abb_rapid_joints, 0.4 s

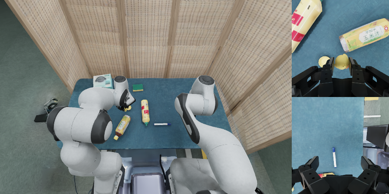R joints 0 -41 1 -153 0 113 45, 335 -245 320, 2 0 -100, -100 -1 -2, 85. L joints 6 -1 -14 -146 -1 142 80, 437 182 142, -5 0 -100, -73 68 3, 29. Camera -121 3 1163, 55 2 -84, 6 -100 1
T_ROB_R: MoveAbsJ [-0.2,-41.0,0.6,-153.2,0.4,113.5,44.5], vmax, fine, tool0;
T_ROB_R: g_MoveTo 84.9;
T_ROB_L: MoveAbsJ [5.5,-1.2,-14.0,-145.9,-1.2,142.1,80.2], vmax, fine, tool0;
T_ROB_L: g_MoveTo 29.3;

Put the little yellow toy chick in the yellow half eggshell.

T_ROB_L: MoveAbsJ [5.5,10.3,-12.5,-137.0,3.9,146.1,77.2], vmax, fine, tool0;
T_ROB_L: g_MoveTo 0.0;
